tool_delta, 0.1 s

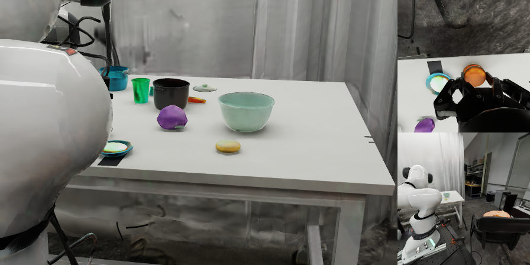R -331 409 1112, 0 100 0, -98 0 20, 65. Camera 442, 0 33 95, 100 0 0

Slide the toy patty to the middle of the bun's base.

R499499504500500500460
